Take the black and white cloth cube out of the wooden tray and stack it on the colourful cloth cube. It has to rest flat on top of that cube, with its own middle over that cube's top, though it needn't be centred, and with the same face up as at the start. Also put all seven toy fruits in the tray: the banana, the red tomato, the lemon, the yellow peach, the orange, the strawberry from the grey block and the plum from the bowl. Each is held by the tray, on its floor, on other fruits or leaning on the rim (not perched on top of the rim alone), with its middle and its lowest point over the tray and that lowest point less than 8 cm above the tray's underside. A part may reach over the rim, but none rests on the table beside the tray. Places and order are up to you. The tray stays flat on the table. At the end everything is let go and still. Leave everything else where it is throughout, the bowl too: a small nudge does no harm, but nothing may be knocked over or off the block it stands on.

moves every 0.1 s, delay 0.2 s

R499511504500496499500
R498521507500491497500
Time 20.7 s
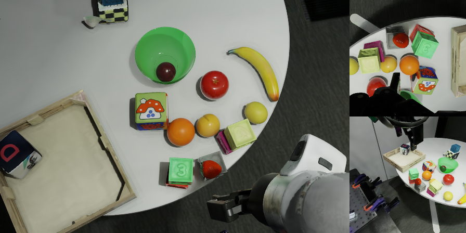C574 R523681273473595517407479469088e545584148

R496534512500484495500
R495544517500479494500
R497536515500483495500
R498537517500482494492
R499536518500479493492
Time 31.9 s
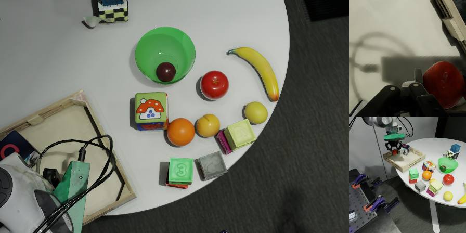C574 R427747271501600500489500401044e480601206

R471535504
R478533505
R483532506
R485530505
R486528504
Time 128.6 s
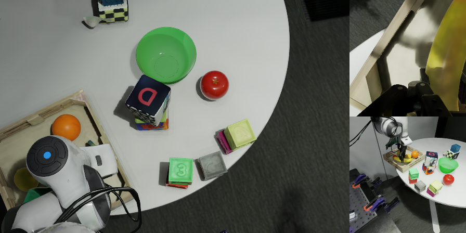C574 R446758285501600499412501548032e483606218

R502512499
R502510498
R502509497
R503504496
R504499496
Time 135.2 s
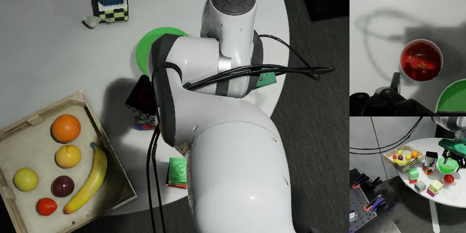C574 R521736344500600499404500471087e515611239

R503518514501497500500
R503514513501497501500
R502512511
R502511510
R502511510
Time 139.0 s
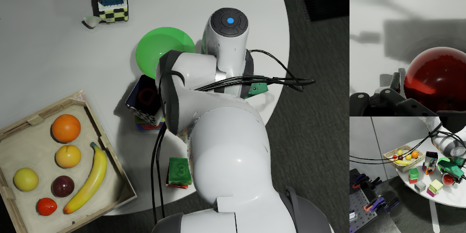C574 R522763347499600499405499469087e516631250

R500503501
R500498501
R500496501501500500460
R500496500501500500460
R500497500500500500460
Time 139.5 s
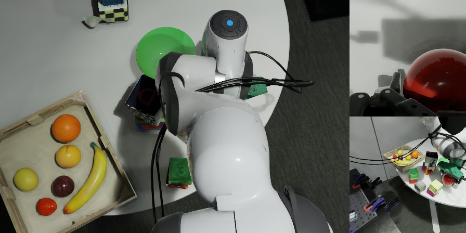C574 R521764348499600499405499469085e516632250

R500497499500500500460
R500498498500500500460
R500498498500500500460
R500498498500500500460
R500498498
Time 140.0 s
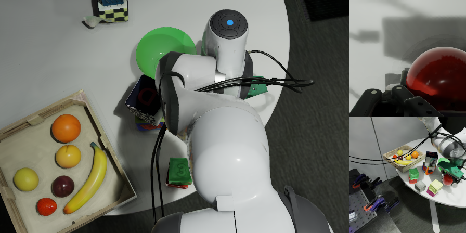C574 R521764348499600500405499469071e516631250

R500498498
R500498498
R500498498
R500498498
R500498498
R500499498
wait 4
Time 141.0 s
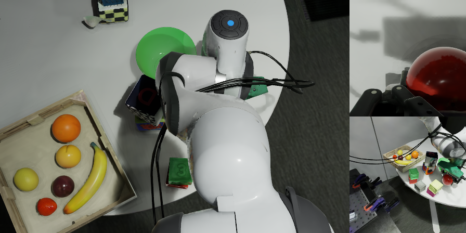C574 R522763347499600500405499469071e516631250

hold
R499487501
R499474501
R497453500
R496438497
R492428492
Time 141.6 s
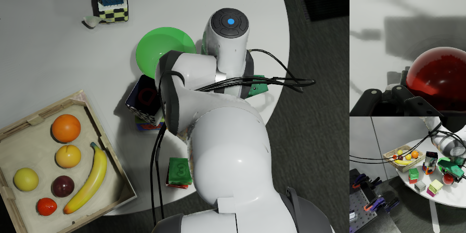C574 R520757349498600502405499469071e516626247

R489425489497501498490
R483428487497502497490
R477433485496504497490
R469441484496506496490
R463448484497507496490
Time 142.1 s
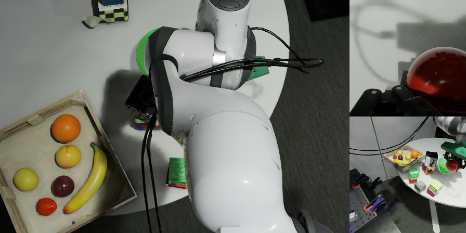C574 R513732349496600503405497468071e514614241

R462461484497507496490
R464471485497507496490
R468479486497508495490
R470486487497508495490
R468489487498509495490
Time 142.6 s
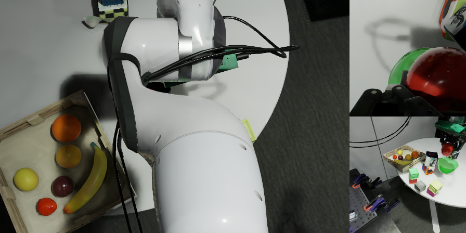C574 R493716345495600502403496475071e509606233

R468491487498509495490
R467494486498509495490
R466497486498509495490
R467498486498509495490
R467501486498509495490
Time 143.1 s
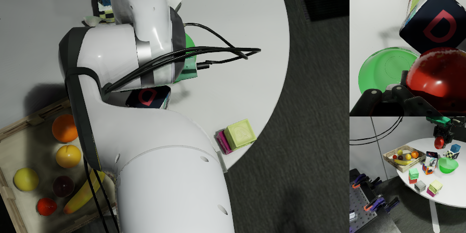C574 R478714341496600501402496482071e504605230

R467503486498509495490
R468506486498509495490
R467509486498510495490
R467513487498510495490
R467515488499509495490
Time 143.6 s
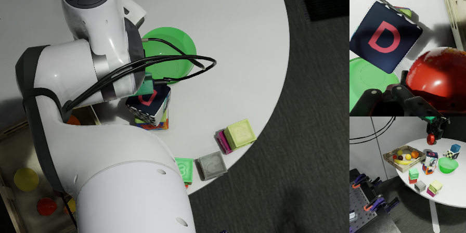C574 R461714335496600501401496491071e498605228

R466518489499509495490
R465520490500509496490
R465520492500509496490
R464522493501509496490
R462523494501509497490
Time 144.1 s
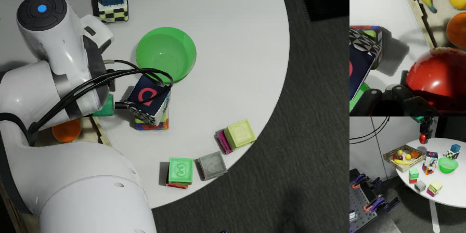C574 R445719326497600498400497500071e492607226

R461524495502508497490
R461526495502508497490
R461527494501508497490
R462527494501508498490
R462529495501508498490
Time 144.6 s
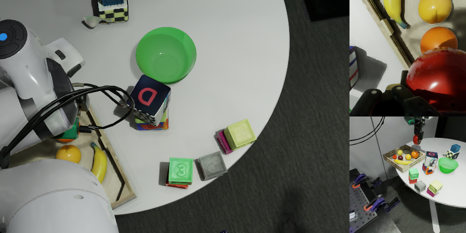C574 R432726320498600499400498507071e486610225

R462531494501508498490
R462532494501507498490
R463535494501507499490
R464538494502507499490
R466539494501507499490
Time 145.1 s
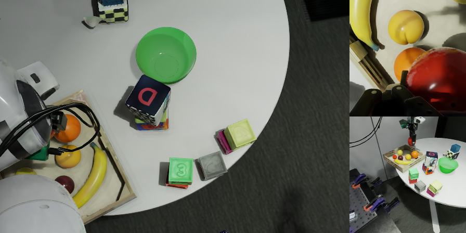C574 R418736312499600499401499514071e479617224

R470543496501506499490
R473545499501505499490
R477544502501504499490
R482537504501504499490
R486533508501504499490
